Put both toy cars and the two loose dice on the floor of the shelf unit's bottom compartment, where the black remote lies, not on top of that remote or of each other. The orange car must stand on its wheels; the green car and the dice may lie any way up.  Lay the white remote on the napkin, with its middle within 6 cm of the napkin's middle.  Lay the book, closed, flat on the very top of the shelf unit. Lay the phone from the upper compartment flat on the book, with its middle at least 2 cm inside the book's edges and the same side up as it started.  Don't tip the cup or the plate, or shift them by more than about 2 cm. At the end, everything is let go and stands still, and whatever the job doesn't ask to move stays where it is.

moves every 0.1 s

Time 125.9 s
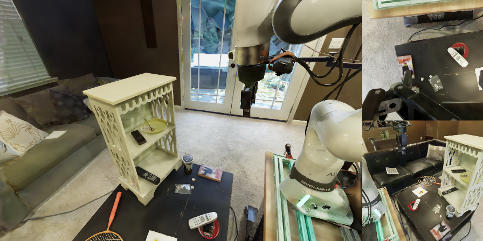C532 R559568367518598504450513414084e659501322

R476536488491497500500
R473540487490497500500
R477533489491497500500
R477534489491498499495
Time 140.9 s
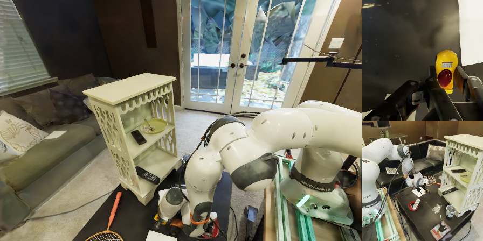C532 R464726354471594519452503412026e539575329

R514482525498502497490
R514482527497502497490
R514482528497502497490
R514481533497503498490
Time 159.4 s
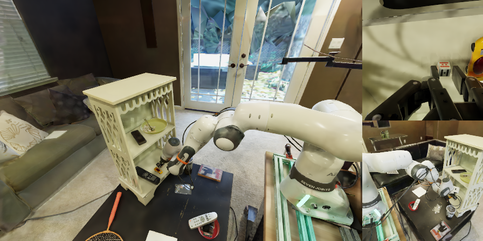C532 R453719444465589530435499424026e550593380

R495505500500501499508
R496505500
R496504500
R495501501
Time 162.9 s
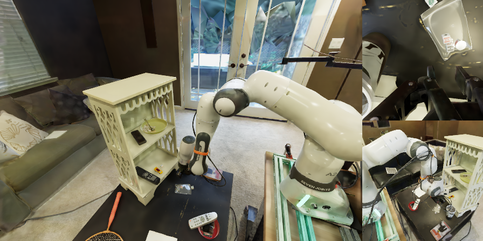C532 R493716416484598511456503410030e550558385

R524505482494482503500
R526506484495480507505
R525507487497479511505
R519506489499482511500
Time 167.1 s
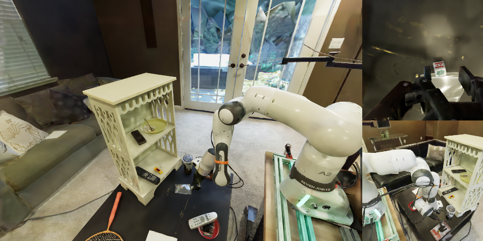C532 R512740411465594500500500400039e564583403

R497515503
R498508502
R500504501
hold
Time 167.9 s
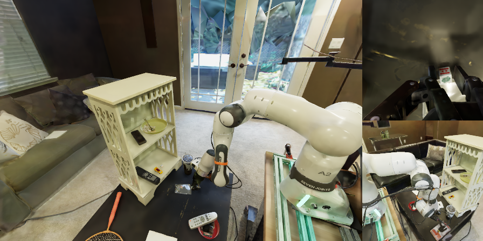C532 R511743412466594499502500400027e566586403

R500499498500500500472
R501499498500500500481
R501499498500500500482
R501499498500500500482
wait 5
R501498499
R501485500
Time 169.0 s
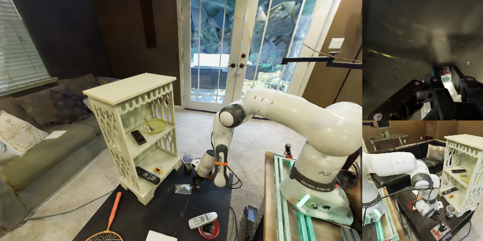C532 R511743411466594499502499400018e565586403

R501471501
R500461503
R500454505
R501463505
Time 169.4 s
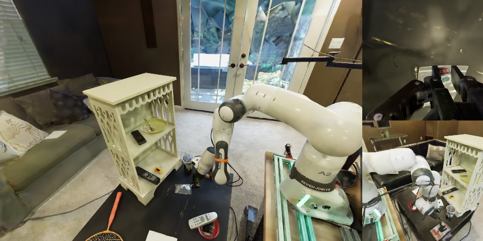C532 R511735410465594498503499400018e564580404

R503475504
R504486503
R503493503
R502496504
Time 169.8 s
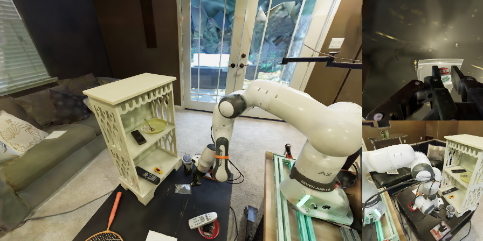C532 R512731410466594498504499400018e564574404

R500496505
R499496505
R498496504
R498497502
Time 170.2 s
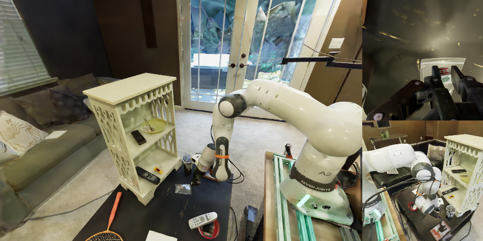C532 R511730411466594499502500400018e564574404

hold
Re503500503
Re504500503
hold
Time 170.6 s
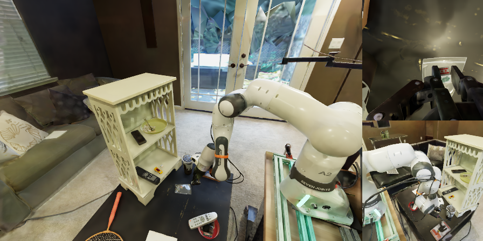C532 R512730412466594500501500400018e563573404

R499501498
hold
hold
hold
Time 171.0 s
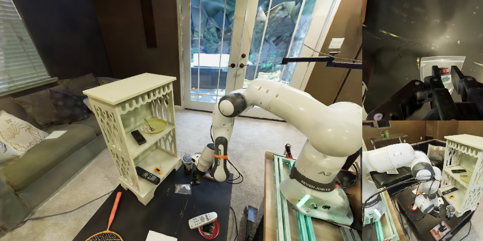C532 R511730411466594499502500400018e564573404

R501501501
R501502501
R501502500
R500502499
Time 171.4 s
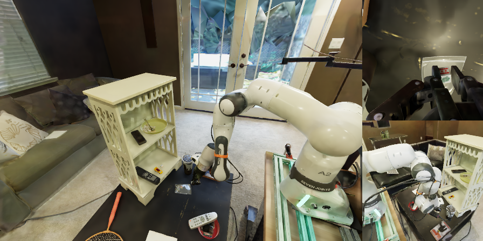C532 R511729412465594499502500400018e565573405

R500502499
R500502499
R500502500
hold
hold
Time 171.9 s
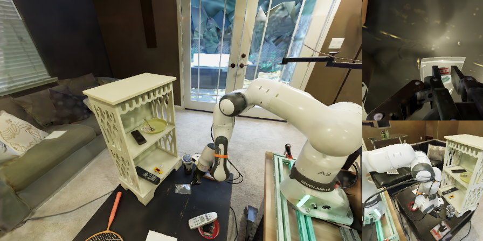C532 R512730411466594499502500400018e565573405

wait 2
R488494501501505498490
R478487501501509496490
R465478501502516495490
R455469501502521495490
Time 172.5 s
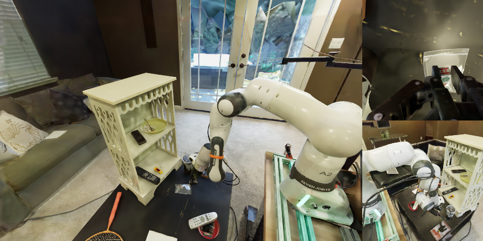C532 R508729412468595502495500400018e561572402

R454465504503524496490
R458465508503526497490
R464467513504527499490
R468469517503527501490
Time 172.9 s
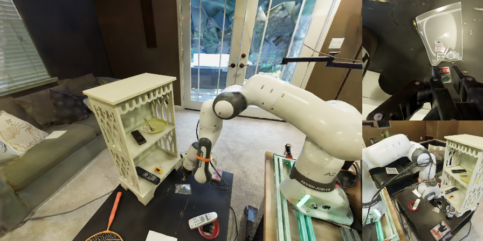C532 R492719412472595512468503405017e549563386

R471472520503527503490
R471473522503527504490
R468478527503524506490
R464482530503520507490
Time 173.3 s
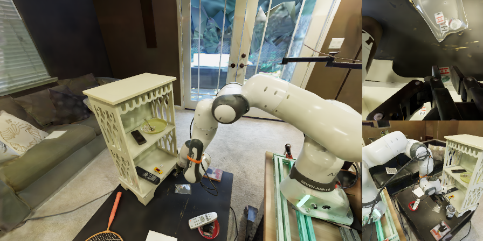C532 R484713416472594520448503415017e545560378

R466487529503516507490
R465494533503512507490
R463502536504509508490
R466507533504507507490
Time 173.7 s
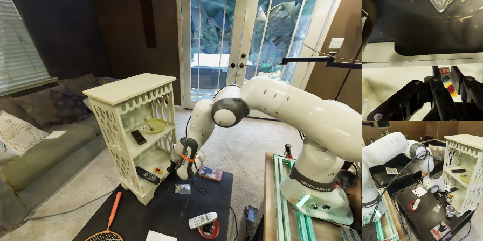C532 R474708425468591526437500422017e544563375

R465511534503505505490
R464513533502504504490
R465512532502503503490
R468514529502502502490
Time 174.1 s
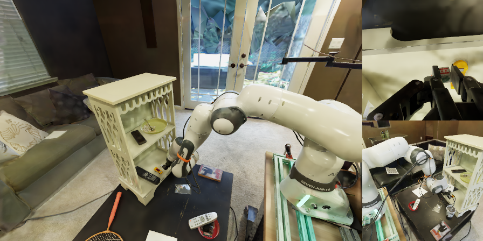C532 R466711431467590528435500424017e544570376

R473516526502502502490
R477517522502502502490
R481516519502501502490
R485512515502501502490
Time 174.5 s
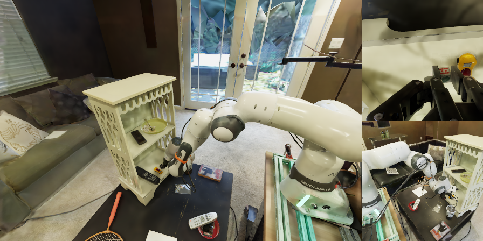C532 R461714436467590528435500424017e545578376

R488511513
R490510511
R491510510
R492510510
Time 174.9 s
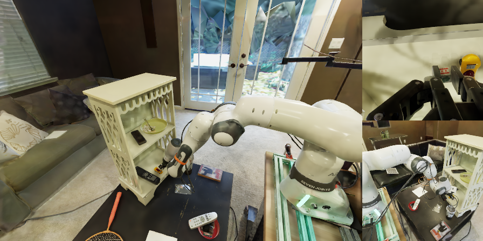C532 R459718437467590528435500424017e546584377

R492510510
R493509510
R494506509501502501514
R494504508501502501514
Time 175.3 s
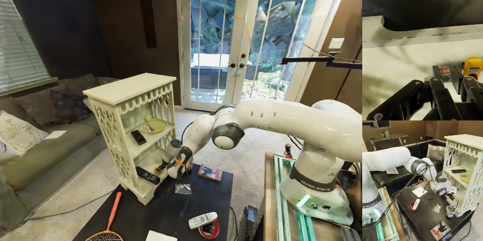C532 R458720438467590528435500424020e546587377

R495502508501502501514
R496500507501502501507
R497500507
R497500507
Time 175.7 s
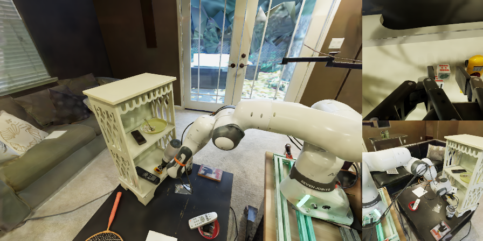C532 R457720439466590528435499424031e547588377

R498501506
R498501503
hold
hold
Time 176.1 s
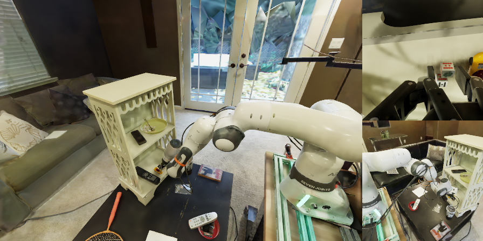C532 R457720440466590529434499425031e547590377

hold
hold
hold
hold
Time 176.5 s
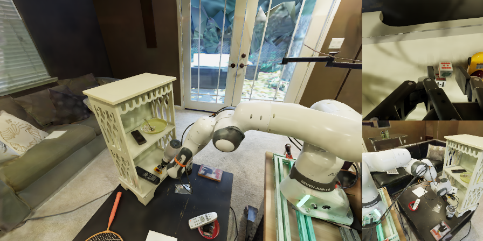C532 R456720440466589529434500425031e547590376

hold
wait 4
R507487495
R512474491
R522469482
